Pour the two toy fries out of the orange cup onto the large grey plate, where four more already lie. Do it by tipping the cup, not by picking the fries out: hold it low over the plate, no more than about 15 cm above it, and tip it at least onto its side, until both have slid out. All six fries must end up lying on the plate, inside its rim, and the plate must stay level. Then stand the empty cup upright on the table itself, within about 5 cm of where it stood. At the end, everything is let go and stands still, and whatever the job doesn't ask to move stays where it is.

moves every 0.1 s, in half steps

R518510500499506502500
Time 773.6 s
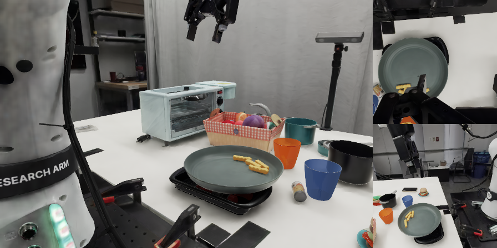C516 R509493406474596493437489577087e447396328

R536522501500512503500
R563536503501520506500
R583546506499526507500
R592550511501530508500
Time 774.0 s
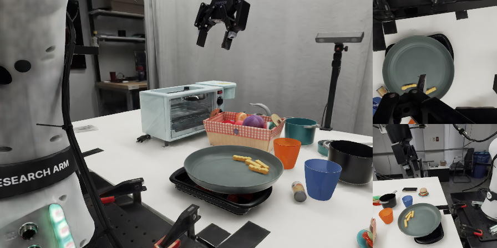C516 R516498405472596494443488581087e452396331

R570538516501522508500
R568538518501524508500
R571538520501526508500
R583542519501530508500
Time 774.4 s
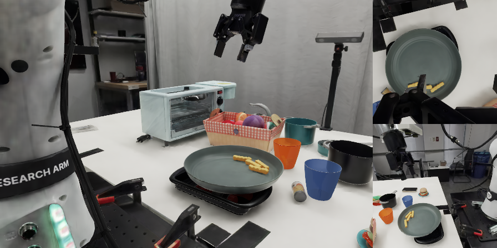C516 R526504405467594497453487587087e460398337

R571534517501526506500
R574538517501528506500
R577542520501530508500
R586546519501534508500
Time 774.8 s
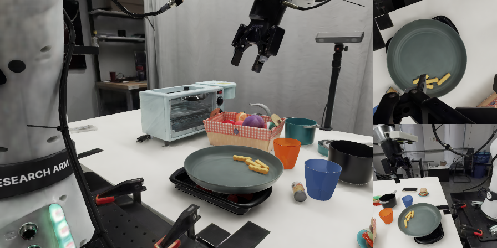C516 R535510406464593501465486593087e469401342

R573538516501528506500
R575542516499530507500
R576544519501532508500
R583548519501536508500
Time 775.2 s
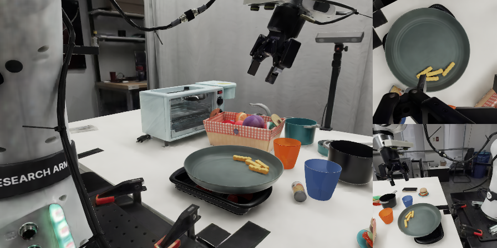C516 R544516406461592505477485596087e476404346

R590554517500540510500
R592558517498542512500
R584552518500538510500
R583554519500540513500
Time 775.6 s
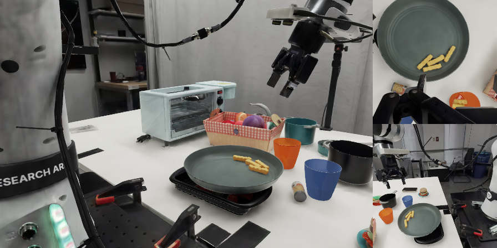C516 R556525407458590513498485599087e488412351

R584554521500544513500
R568542518498536512500
R570546516498540512500
R571550517498546514500
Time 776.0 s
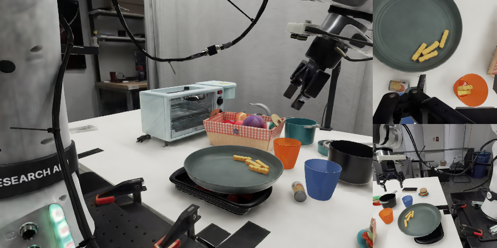C516 R566532408456588521518486597087e496419354

R573552519499552517500
R574556517499554517500
R568558518499554517500
R560556519499554517500
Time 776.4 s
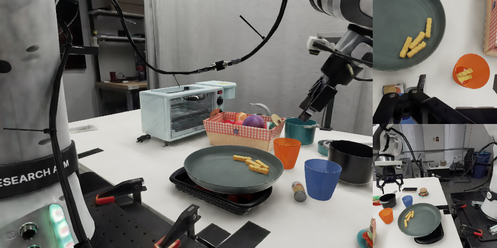C516 R573539410456584530540489591087e503426355

R546538517498540512500
R538534516498540512500
R534528518498540509500
R531524516498536509500
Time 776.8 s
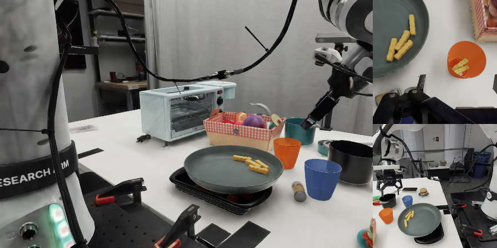C516 R578546412457582539560493580087e508431355

R527524512498534509500
R522522511498534509500
R521522509499532507500
R516520508499530507500
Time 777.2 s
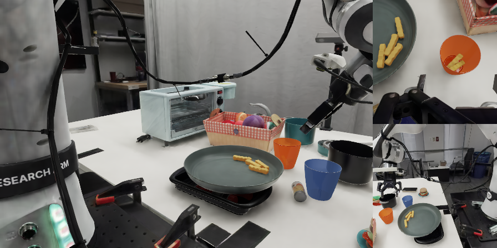C516 R581550413460580544571496571087e509433355

R512520507499530507500
R508518506499532507500
R503518505499532507500
R500512503501524506500
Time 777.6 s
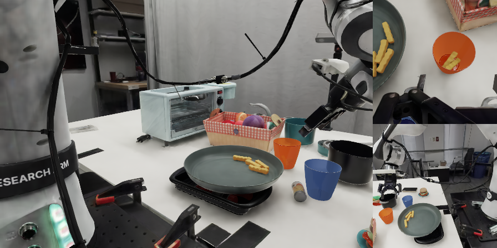C516 R582552414463579549579499561087e509434355

R499506502499516504500
R500500500500510503500
R502498501500508503500
R502498501500508500500
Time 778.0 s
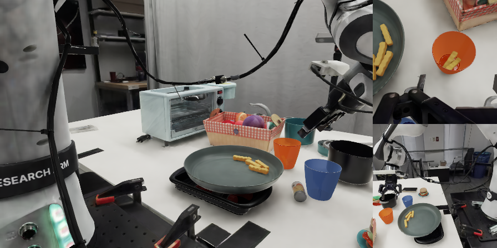C516 R582553414464579549581500559087e509434355

R491518514500506500500
R478540526
R467560540
R462576552
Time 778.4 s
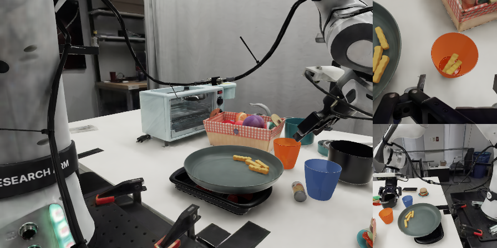C516 R579558417465579550582501557087e509435357

R469568547
R473564542
R477560541
R483548533
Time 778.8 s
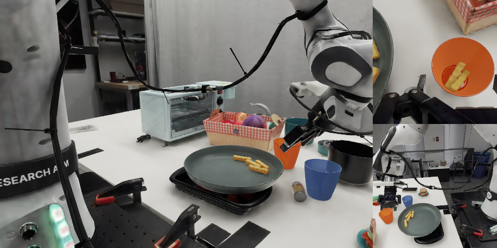C516 R575567423464579550583502556087e510439360

R487540528
R493528521
R499518517
R503510513
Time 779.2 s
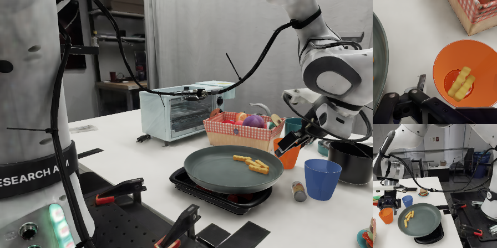C516 R572572426464579550583502556087e511441362

R504506511
R505504509
R505504509
R505504509
R504504508
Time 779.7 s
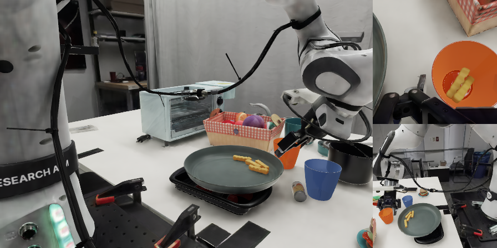C516 R572572427465579550583501556087e511442362

R505504507501498498460
R505504504501500498460
R503504503500500500460
R500502500500500500460
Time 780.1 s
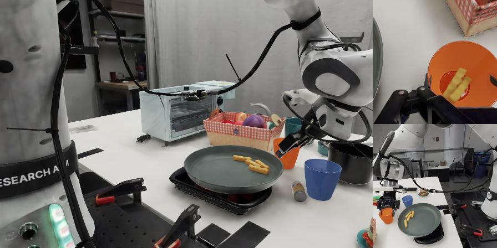C516 R573572427465579551582500557074e511442362

R498480499500500500460
R498458499500500500460
R498418499
R495382496
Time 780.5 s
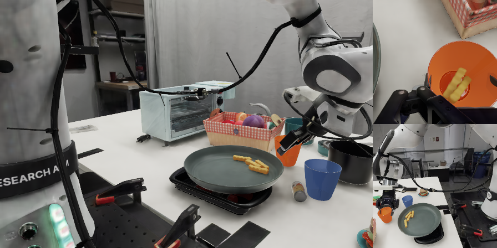C516 R575569429466579551582498557074e510441362

R489364494
R479360485496500507490
R471400476494500508490
R467440470491500508490
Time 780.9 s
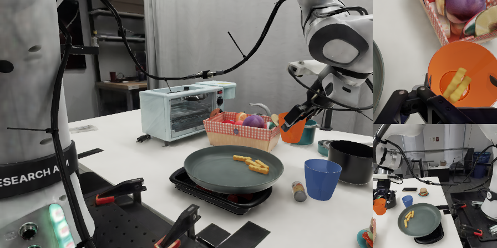C516 R577553431468578554583495556074e506433360

R466472469491498508490
R466488469491498508490
R469490472491498508490
R473488473491498508490
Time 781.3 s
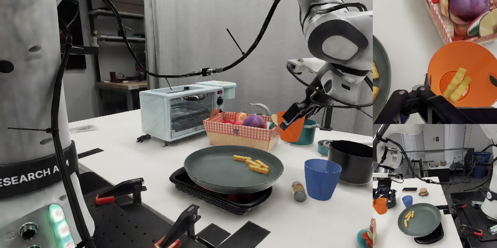C516 R575552430467578553583496556074e505431359

R478484479492498506490
R486484489
R492488494
R496496499
